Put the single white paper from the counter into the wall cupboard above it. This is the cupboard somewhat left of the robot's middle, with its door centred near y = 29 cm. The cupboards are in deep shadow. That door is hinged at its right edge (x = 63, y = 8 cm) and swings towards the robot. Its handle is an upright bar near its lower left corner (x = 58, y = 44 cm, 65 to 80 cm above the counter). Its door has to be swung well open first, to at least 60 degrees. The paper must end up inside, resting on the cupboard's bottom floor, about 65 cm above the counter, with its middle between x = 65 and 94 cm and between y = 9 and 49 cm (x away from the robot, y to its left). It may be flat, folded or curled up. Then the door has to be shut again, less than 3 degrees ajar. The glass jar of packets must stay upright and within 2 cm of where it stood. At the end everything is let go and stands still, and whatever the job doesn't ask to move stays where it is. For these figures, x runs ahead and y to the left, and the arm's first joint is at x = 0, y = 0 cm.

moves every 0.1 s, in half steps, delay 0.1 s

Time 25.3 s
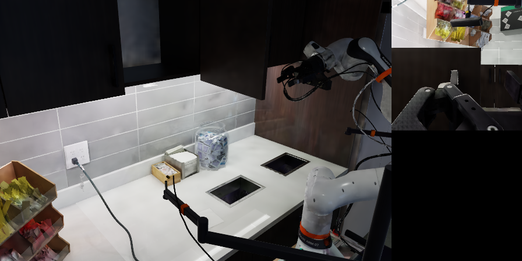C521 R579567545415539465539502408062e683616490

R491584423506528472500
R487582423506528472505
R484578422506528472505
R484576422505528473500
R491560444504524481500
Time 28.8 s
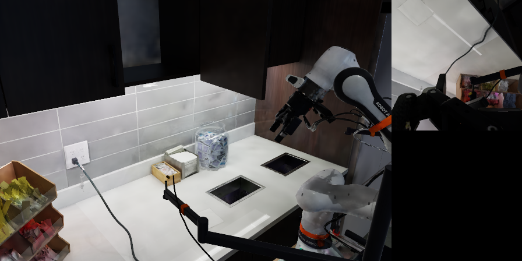C521 R561601496445584502497500400088e668630452

R498504508
R498504508
R497502507
R497500507
R498498504
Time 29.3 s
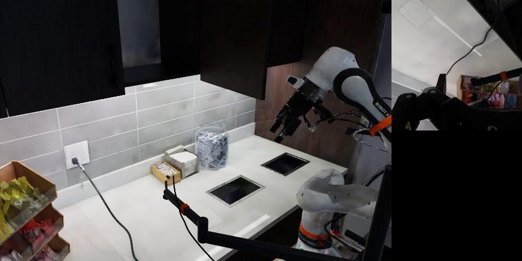C521 R562602497446584502496500400088e668630452

R497496502
R497496502
hold
hold
hold
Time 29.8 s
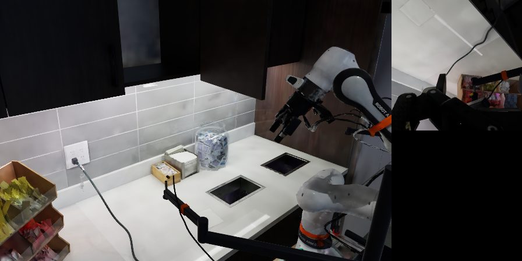C521 R561601498445584503496501400088e667629452

hold
R491502501e493496497
R469512503507496496500e477490486
R436528507514494489500e449480468
R396550516523490483500e416470449
R362574533527486476500e375462430
R334602555530484469500e334456418
R319632584529480463500e302454419
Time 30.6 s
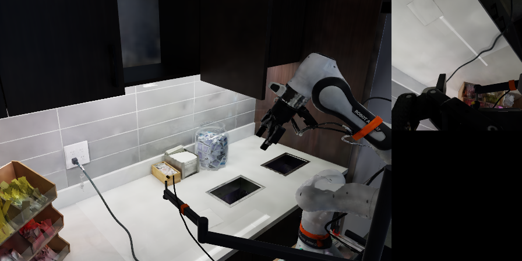C521 R547610499453588511502513401088e659626448

R319662610524476459500e280454433
R330688631517470456500e270456454
R386636600509478469500e331470477
R405650608502476470500e337472497
R420668610496470472500e340474513
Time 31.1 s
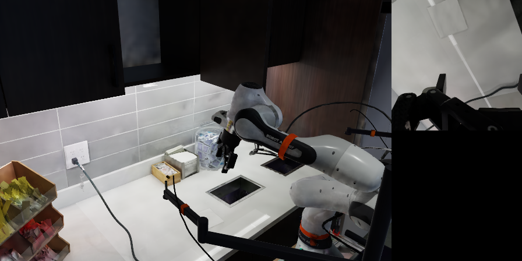C521 R517643520479595521522525406088e621618438

R426706618491464470500e327472529
R445730630485466469500e316472546
R470730628478468473500e320474559
R488710609476470480500e341474570
R500682585474474488500e369476573
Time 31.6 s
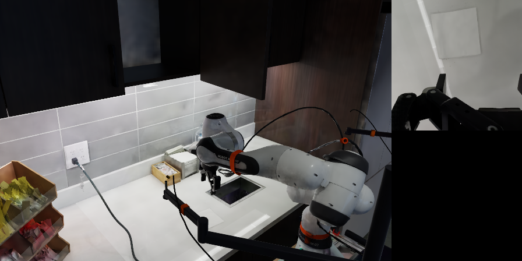C521 R509681538496599514545515412088e596615442

R504648562475478494500e397476570
R504612540478482499500e426480559
R500572526483488503500e451482545
R495538518488496507500e472486530
R492516514491500508500
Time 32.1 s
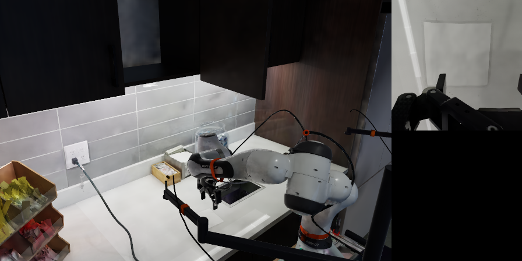C521 R511707547504600503557500418088e579612452

R491506513494502509500
R492504514495502508500
R494504516495504508500
R494504516495504508500
R496504517497504507500
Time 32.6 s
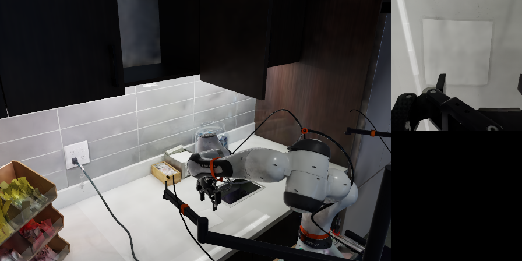C521 R510707547502600502558500418088e579611453

R500504514
R502502506
R503502501
hold
hold
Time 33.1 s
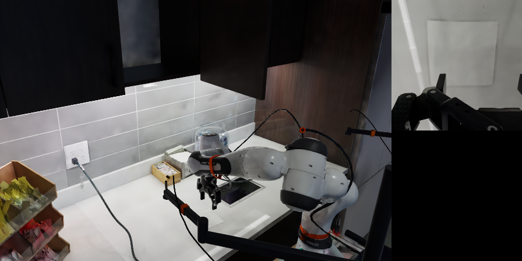C521 R510708549500600500556500417088e577611454

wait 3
R503528498
R508558497
R511574498499498498500
R513580501
R509572506
R504562510
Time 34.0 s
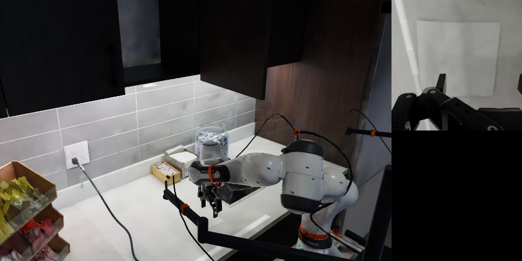C521 R512720547500600500557500418088e575613454

R502550511
R499542510
R498526508
R498522508
R497518507
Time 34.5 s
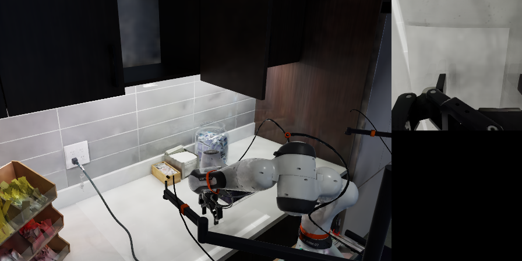C521 R512727547500600500557500418088e572615455

R497514507
R498512508
R496510509
R496510509
R496510509
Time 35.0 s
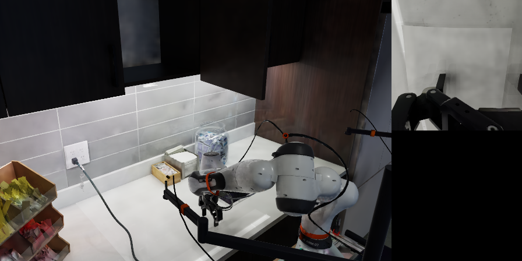C521 R512729547500600500557500418088e571615455

R496510509
R496512509
R496512509
R496512509
R496510509
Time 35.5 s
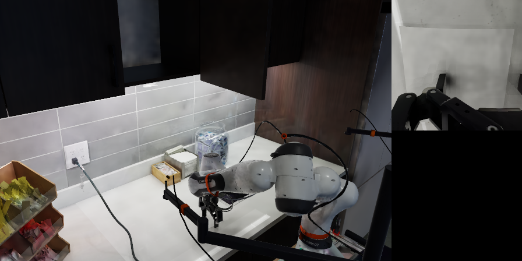C521 R512731547500600500557500418088e571616455

R496510509
R496508509
R496508509
R496508509
R496508509
R496506509
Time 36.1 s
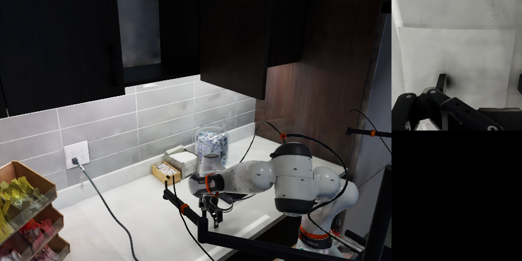C521 R512731547500600500557500418088e570616456

R495506508
R497506507
R498506504
R498506504
R499506503
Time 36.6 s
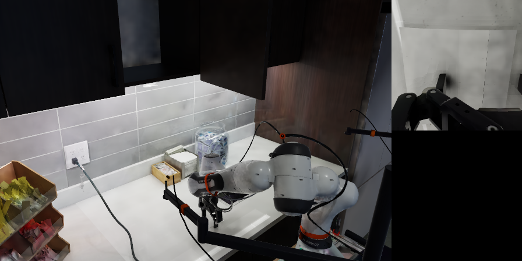C521 R512731548500600500557500418088e570616456

R499506503
R499506503
R499506503
R499506503
R499506503
R499506503
R499506503
R499502506
R497498507
R495498508502500499492
R495496508502500499492
R497494507502498499488
R501498502
R499496503498500497490
R502496499498500497494
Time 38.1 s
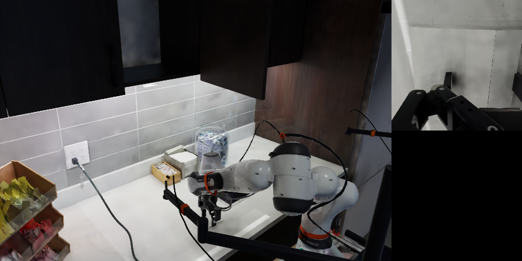C521 R511730550498600501557502418074e569616457

R501492502498500497487
R502494499497500495492
R503492498497498495484
R506494494497498495491
R507494493498498494481
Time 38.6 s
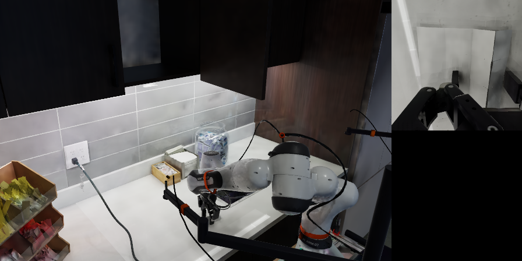C521 R509729551497600502557503418051e569616457

R510496489497498492489
R511496488497498492477
R515500486495498492486
R515500486495498492473
R516502485496498490484
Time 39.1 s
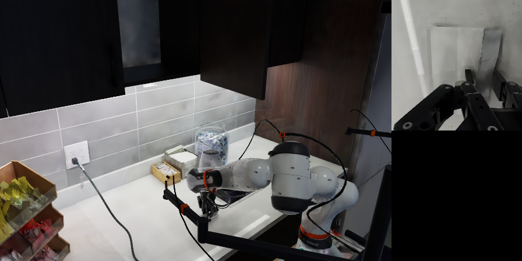C521 R508728552496600502557504418026e569616457

R516502485496500490474
R516504485496500493481
R516504488497502495490
R514502489497502495491
R512502490497502495491
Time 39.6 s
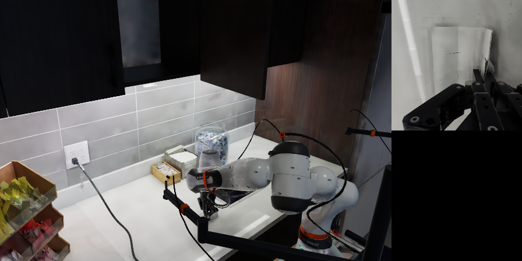C521 R509728551498600501558502419009e569616457

R512502490497502495491
R514502491
R512502493
R512502493
R512502493
R512498493
R512494493
R512482493
R510470494
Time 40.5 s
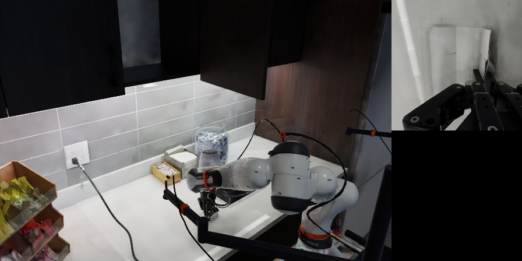C521 R510728551499600500558501419009e569615457

R508438495
R503406498
R497384499
R496376498502506503491
R495378496502506503491
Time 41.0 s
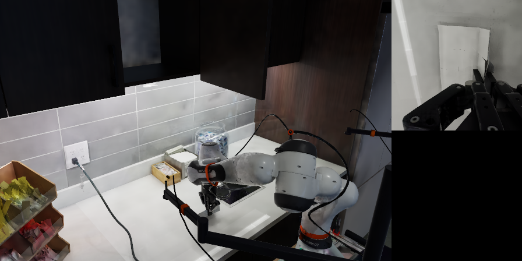C521 R511715551501600499559499419009e573613456

R493380497501506502491
R493412497
R492442498
R494468499
R496480500
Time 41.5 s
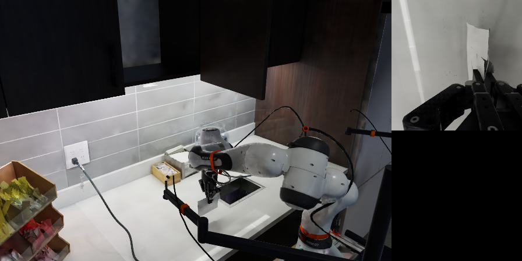C521 R511702550501600499559499419009e578610454

R496480500
R496480500
R494482499
R494486499
R496492498
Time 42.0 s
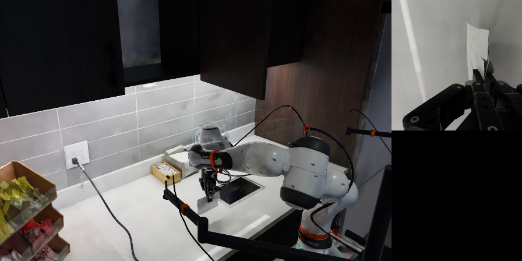C521 R511701550501600500557500418009e578610454

hold
hold
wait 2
R485456495511498510491
R470408493522496519491
R456368490533494529491
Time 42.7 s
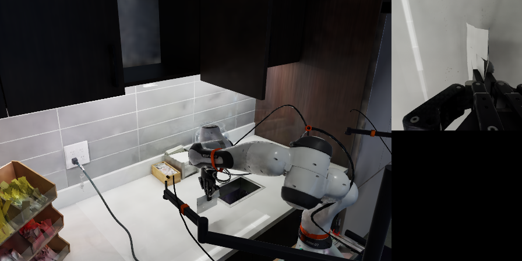C521 R510697550499600501557502418009e580610453

R450348489539494532491
R451346493544494532491
R452348499545496530491
R451348505547498529491
R450346508547498529491
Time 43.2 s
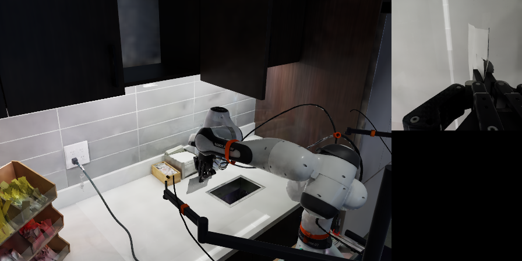C521 R499666546477595520557530424009e594613444

R450344508547500529491
R452344507544500529491
R451342505544500529491
R451342505541498528491
R453340504540498526491
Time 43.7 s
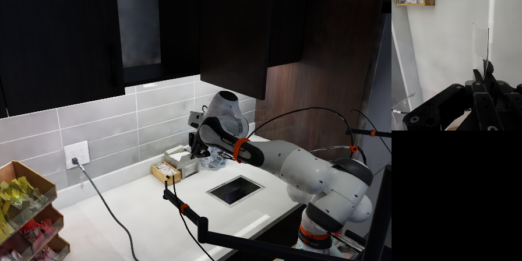C521 R490637545460582540550557435009e598620439

R453340504540500526491
R453338508539500525491
R453336511538502526491
R453336516537502524491
R454334517536502522491
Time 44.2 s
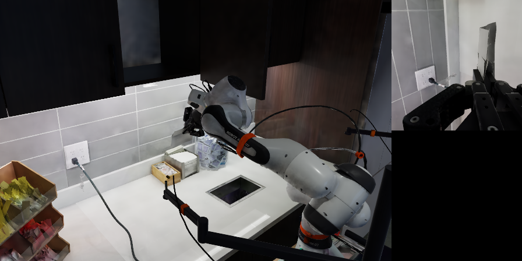C521 R483610544447567553542574448009e597622438

R455334522534502521491
R455334522533502519491
R450336529530500517491
R446336534527500516491
R437338547524498516491
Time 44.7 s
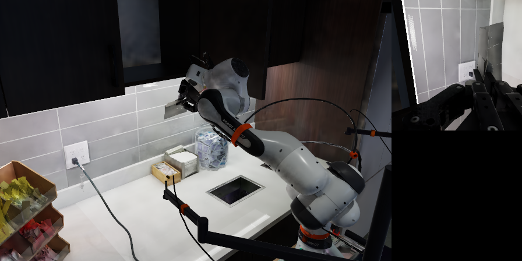C521 R477578546440547565530588464009e588619443

R431340555521496515491
R421350569520496513491
R411356580517496513491
R407386580515494509491
R404410577511494507491
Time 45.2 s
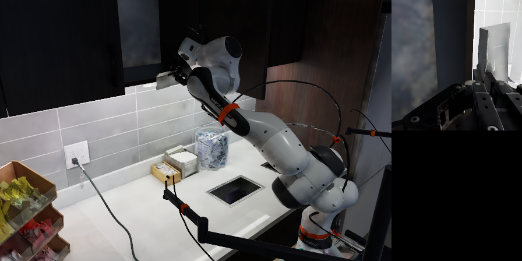C521 R468552558438534571522594474009e577611455

R407426570509494506491
R422444549506494506491
R421452547506494506491
R419458551506494506491
R413462560506494506491
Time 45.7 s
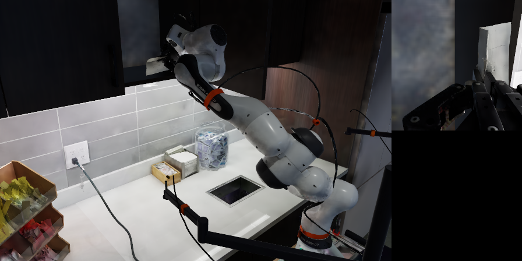C521 R457543570437531571520595477009e568605471

R424468553506494506491
R425472557506494506491
R420476557505494504491
R414480562505494504491
R424482553505494504491
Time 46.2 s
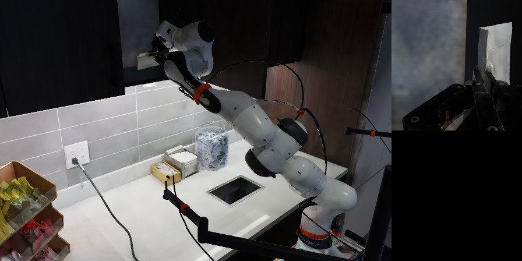C521 R448541580437529572519596478009e562603484

R427494556505494504491
R427504553503494505491
R425512550502492503491
R430514547502492503491
R441522535502492503491
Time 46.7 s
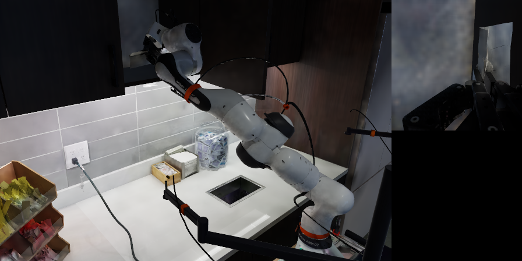C521 R437542592437528573519596480009e556604500

R456528521502492503491
R462532507500492504491
R466534503500494504491
R470538505500494504491
R472540508500494504491
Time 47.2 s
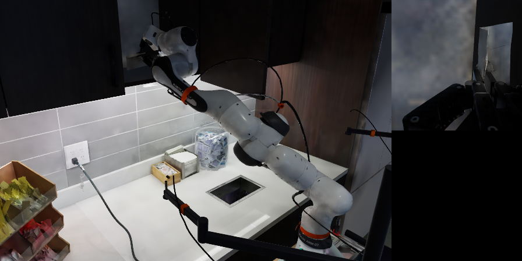C521 R434544595436527572519596480009e554605505

R473542510500494504491
R475542509502494503491
R475542509501494502491
R477536508501494502491
R478530507501494502491
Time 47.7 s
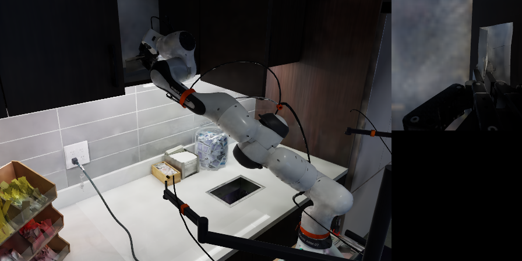C521 R432548596437527572518596480009e553606503

R480524506503494501491
R479522504501492502491
R481522503504492502491
R481522503504492502491
R483520503
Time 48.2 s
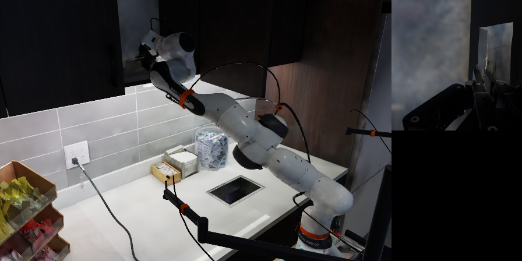C521 R431549596435526572517597480009e553607503

R488516503
R494506502
hold
R502496499
R502496499
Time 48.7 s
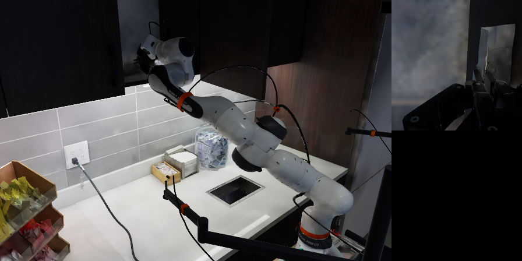C521 R430552597434525571518597482009e552608502

R502496499
R502496499
R502496499
R502496499
hold
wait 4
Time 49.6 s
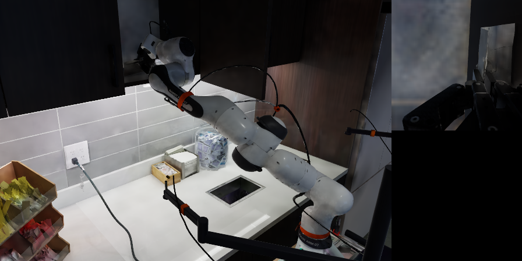C521 R430551597434525571517597482009e552608502

hold
hold
R499502498499500498531
R499502498499500498531
R500502500499500498530
R500502500499502498520
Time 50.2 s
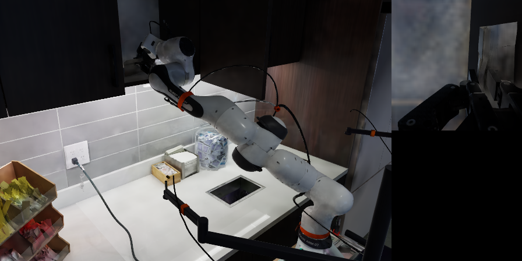C521 R430551596434525571517597482029e552608502

R501504502499502498510
hold
hold
hold
hold
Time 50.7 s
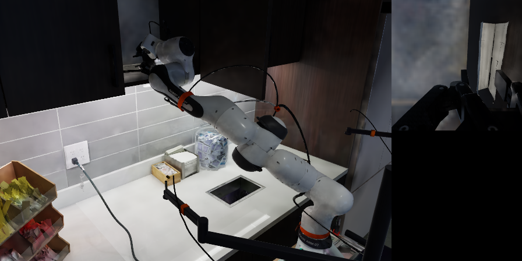C521 R430551596434526570518597482039e552608502

hold
R502498503
hold
hold
R519494478
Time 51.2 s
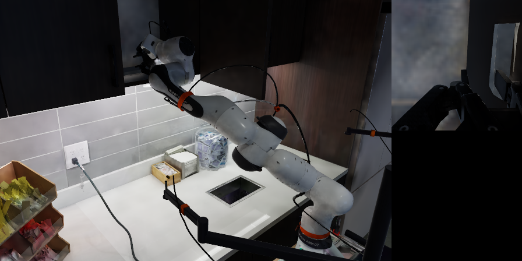C521 R430551596434526571518597482039e553607500

R540490455
R545492448
R556492436
R563494434
R573492435
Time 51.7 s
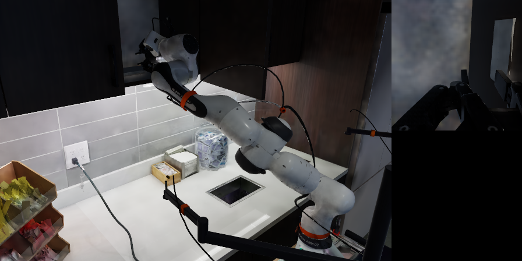C521 R436546587434524571516597482039e556606492

R562498452
R571480441
R581462430
R589432420
R588412414
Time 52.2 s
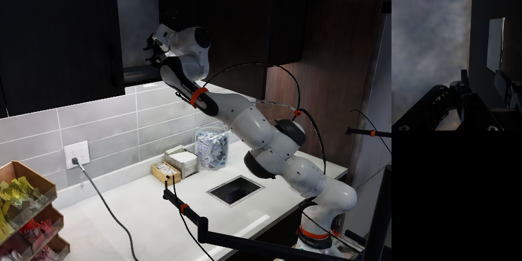C521 R448538575435525572517597482039e562603481

R562438442
R535466469
R514492491
R503502501
hold
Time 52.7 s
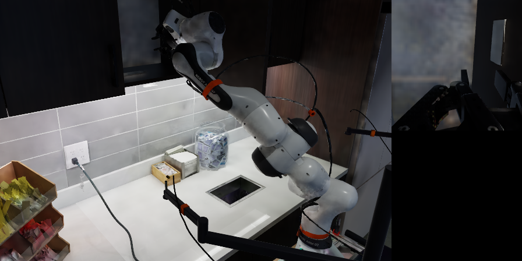C521 R455530568435525572518597482039e568600477

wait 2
R507502493e508498490
R524496475503498498500e515504472
R556488446508500495500e529512441
R599476414515502490500e549522405
R649462377520502490500e571536372
R701452349522502493500e597552346
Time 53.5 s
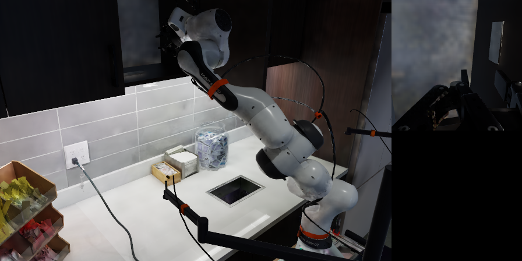C521 R465526559436524572521597486039e573601470

R662468386518502498500e577548378
R698468379517498504500e599560371
R740472379516494506500e622574371
R700484412511496507500e594566398
R738490397510488512500e626576397
